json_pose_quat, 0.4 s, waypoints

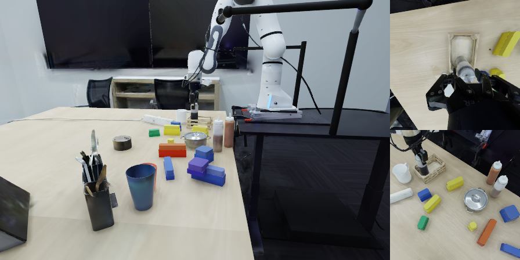R 455 -35 132, 0 0 -100, 11 99 0, 59. Camera 282 1336 430, 12 -94 -31, -99 -12 0
{"arm": {"position": [0.455, -0.035, 0.132], "rotation": [0.001, 0.058, 0.998, 0.001], "gripper": 0.059}}

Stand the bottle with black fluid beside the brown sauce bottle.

{"arm": {"position": [0.456, -0.035, 0.129], "rotation": [0.000, 0.058, 0.998, 0.002], "gripper": 0.009}}
